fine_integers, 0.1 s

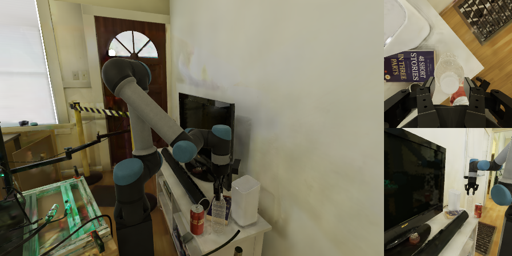R 353 -139 196, 0 0 -100, -71 -71 0, 45. Camera -44 -722 676, 40 88 -25, 91 -42 0
35331,-13905,19579,-28999,12054,-42,4526

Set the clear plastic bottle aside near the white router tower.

35337,-13893,19600,-29001,12056,-40,478
